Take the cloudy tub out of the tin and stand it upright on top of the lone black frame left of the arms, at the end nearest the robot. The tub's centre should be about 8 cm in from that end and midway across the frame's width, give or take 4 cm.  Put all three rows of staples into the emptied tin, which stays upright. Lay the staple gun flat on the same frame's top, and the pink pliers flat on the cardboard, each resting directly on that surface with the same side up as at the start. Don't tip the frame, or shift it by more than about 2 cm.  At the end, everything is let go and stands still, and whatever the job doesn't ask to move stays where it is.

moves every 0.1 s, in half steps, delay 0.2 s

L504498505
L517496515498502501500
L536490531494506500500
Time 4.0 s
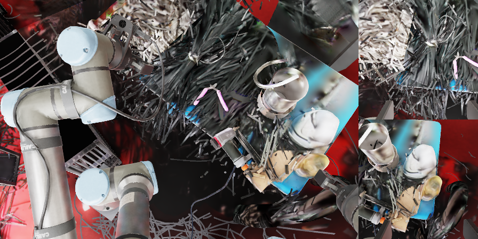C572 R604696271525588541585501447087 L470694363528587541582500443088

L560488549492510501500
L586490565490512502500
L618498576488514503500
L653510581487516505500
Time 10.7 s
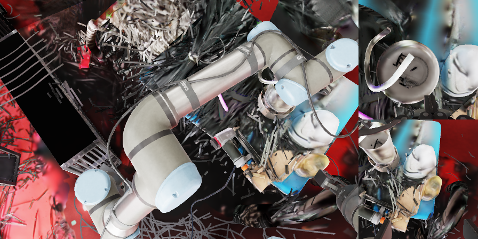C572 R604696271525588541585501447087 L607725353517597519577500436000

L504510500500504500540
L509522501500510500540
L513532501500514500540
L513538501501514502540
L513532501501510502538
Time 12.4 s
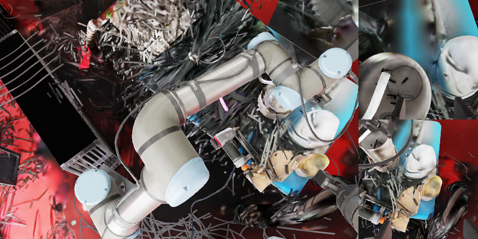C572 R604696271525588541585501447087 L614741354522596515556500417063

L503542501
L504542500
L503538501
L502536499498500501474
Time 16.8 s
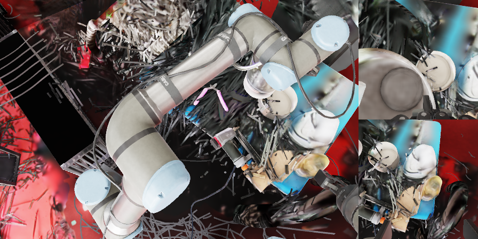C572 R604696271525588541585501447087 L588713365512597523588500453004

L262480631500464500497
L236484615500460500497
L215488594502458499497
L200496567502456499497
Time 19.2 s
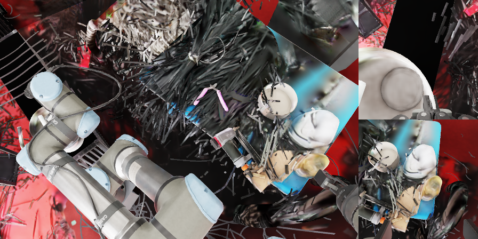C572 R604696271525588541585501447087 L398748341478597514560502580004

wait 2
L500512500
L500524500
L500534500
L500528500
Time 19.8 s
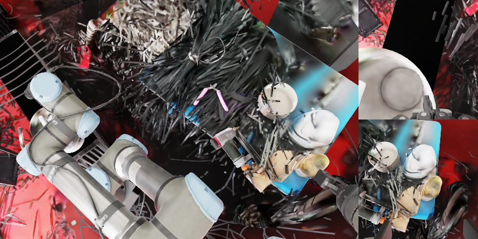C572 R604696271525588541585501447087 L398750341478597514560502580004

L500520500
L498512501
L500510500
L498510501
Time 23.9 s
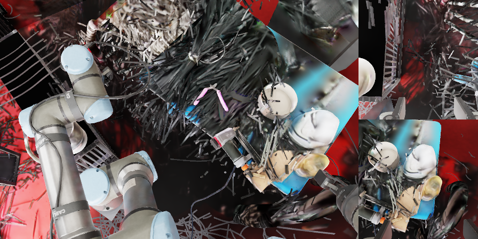C572 R604696271525588541585501447087 L432741360492598518575493566062

L650524525494506491500
L630522513495504493500
L603518504496504495500
L565512500
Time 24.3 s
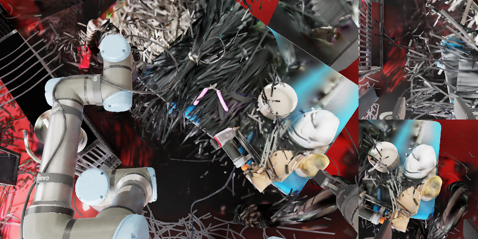C572 R604696271525588541585501447087 L460746367499599515577491563062

L529504502
L507500502
hold
hold
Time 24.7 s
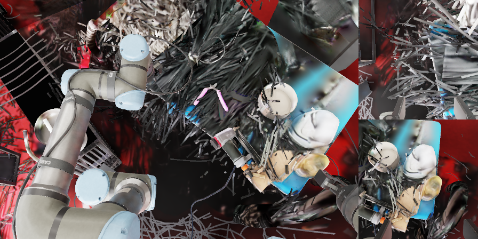C572 R604696271525588541585501447087 L471748367501599514577491563062

hold
L509502501
L536508499499502498500
L575516494497504497500
L616526484494504496500
L651536468492504497500
L677548447492506497500
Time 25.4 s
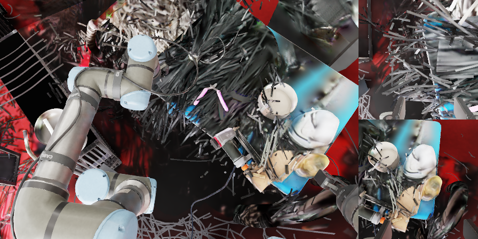C572 R604696271525588541585501447087 L479750366502599512578491562062

L693556423491506499500
L700564397491506499500
L697568372490506502500
L682572352493508503500
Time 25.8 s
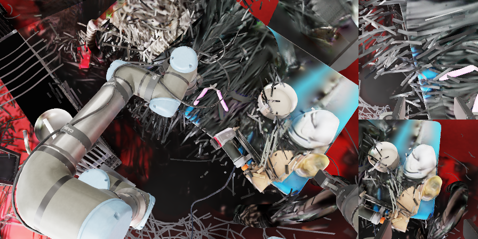C572 R604696271525588541585501447087 L511759356503600507580493559062

L663572343493506505500
L635570341495506504500
L607562357495504504500
L574548382494504502500
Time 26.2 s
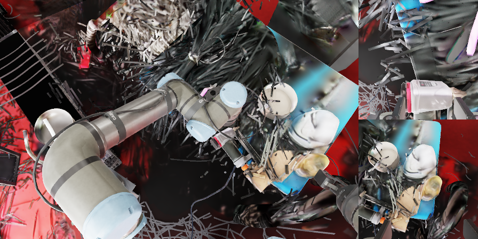C572 R604696271525588541585501447087 L543771330502600502583497556062

L546530426
L519514467
L505504491
hold
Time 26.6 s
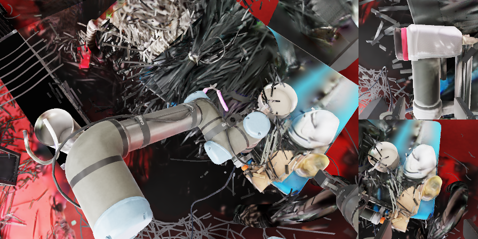C572 R604696271525588541585501447087 L556779310500600500584500555062

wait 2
L501512497
L501524497
L502534495
L500532496
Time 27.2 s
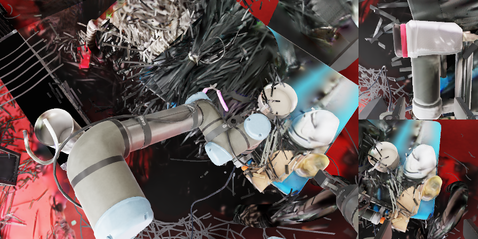C572 R604696271525588541585501447087 L557781310500600500584500555062

L500532496
L499534498
L500536500
L500534500
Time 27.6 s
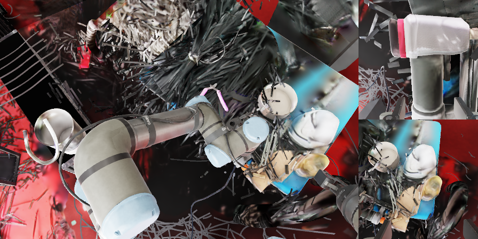C572 R604696271525588541585501447087 L557786309500600500584500555062

L500534500
L499534498
L499536498
L499524498
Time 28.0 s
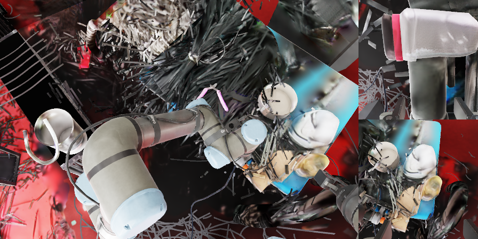C572 R604696271525588541585501447087 L557792309500600500584500555062

L495516509501502502493
L490508517501502502493
L489506515500500500460
L494504507500498500460
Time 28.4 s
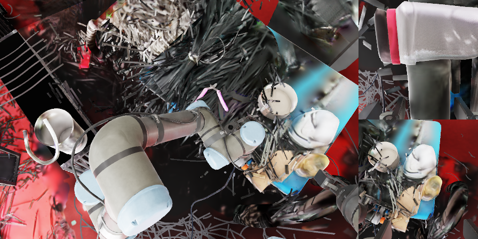C572 R604696271525588541585501447087 L557796310500600500584500554059

L498500501500500500460
L499500503500500500460
L501500502500500500460
L501500502500500500460
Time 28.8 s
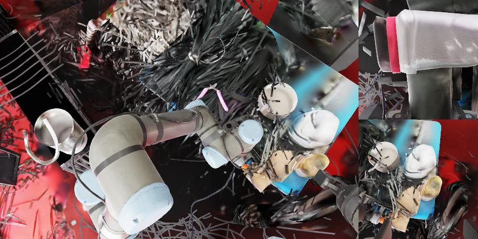C572 R604696271525588541585501447087 L556797311500600500584500554048

hold
hold
hold
hold
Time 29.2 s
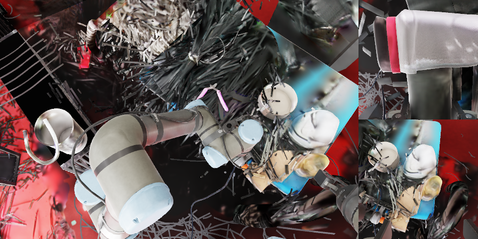C572 R604696271525588541585501447087 L556797311500600500584500554048

L500490500
L500482500
L500460500
L503444501
L499420503502498499490
L493410503502494499490
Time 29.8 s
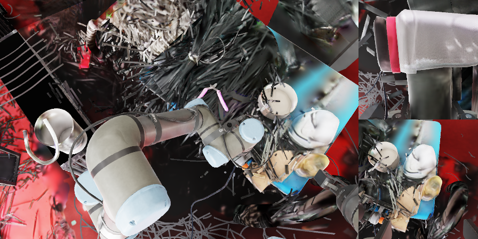C572 R604696271525588541585501447087 L555793311499600499584501554048

L470400510501494497490
L448402516499494498490
L425410521499494498490
L416420522500492500490
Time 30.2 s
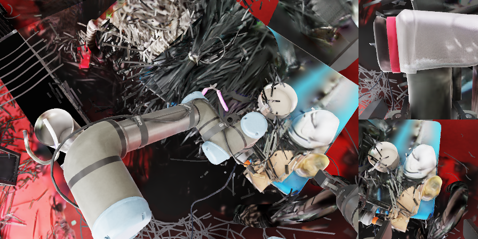C572 R604696271525588541585501447087 L552778312500600500582500557048

L406430524500492500490
L404434525500494500490
L403436526500494500490
L403436526502494499490
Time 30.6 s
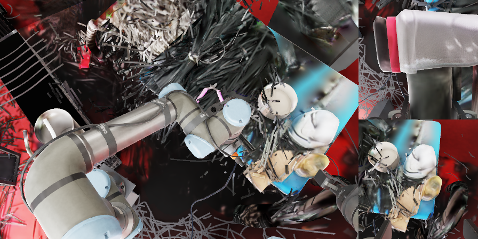C572 R604696271525588541585501447087 L537764316499600500580501560048

L404434525502494499490
L403434526501494497490
L404436525499494498490
L403438526500494500490
